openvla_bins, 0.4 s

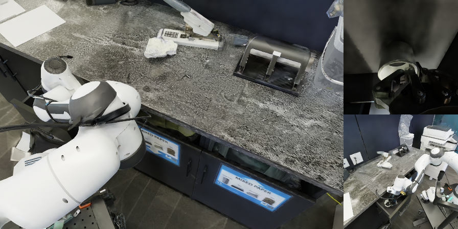R -523 -50 1108, -42 32 85, -53 67 -51, 11. Camera 757, 0 -58 -81

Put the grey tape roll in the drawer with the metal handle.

128 129 129 127 128 128 72
